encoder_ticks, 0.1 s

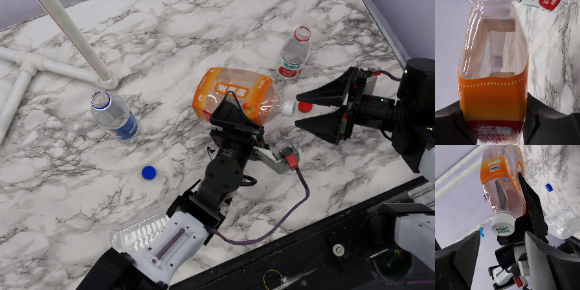R joints -23 66 23 2 -62 81, 269 -235 161, 67 68 -31, -54 15 -83, 55. L joints -59 121 58 56 -13 69, 340 -133 120, 68 -72 -13, -32 -14 -94, 43. Camera 135 -3 777, 22 -10 -97, -41 -91 0
1788,2795,2308,2068,1344,2973,55,1372,3422,2706,2684,1895,2827,43

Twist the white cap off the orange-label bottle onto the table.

1829,2802,2308,2098,1384,3006,54,1372,3422,2706,2684,1895,2827,0
